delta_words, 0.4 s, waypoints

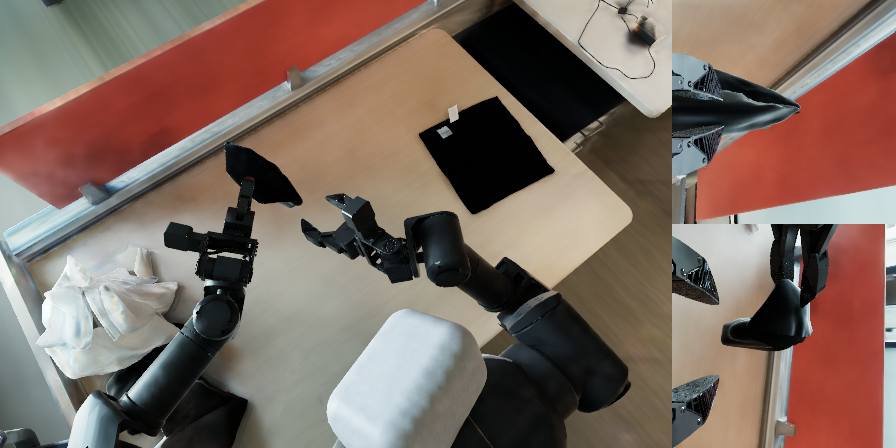R -48 860 358, -63 47 62, 70 0 72, 71. L -199 847 412, 0 41 91, 26 -88 40, 24. Camera 1130, 0 94 35, 100 0 0

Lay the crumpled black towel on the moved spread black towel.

R left 68 down 54 away 64 tipaway 0 open 1 L right 0 close 24
